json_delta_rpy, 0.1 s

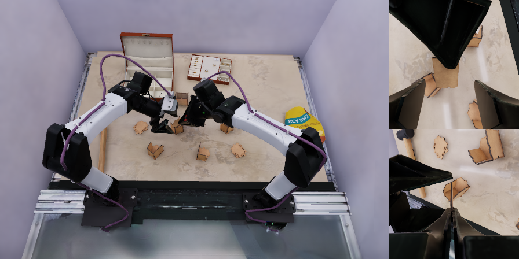R 254 39 178, 37 58 -72, -2 -77 -63, 2. L 255 73 160, -7 -83 -55, -99 12 -5, 69. Camera -193 -7 960, 47 0 -88, 3 -100 2

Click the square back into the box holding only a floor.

{"right": {"grip": 0.00}, "left": {"position": {"x": -0.7, "y": 10.4, "z": 5.3}, "rotation": {"roll": 0.1, "pitch": 1.1, "yaw": 0.6}}}
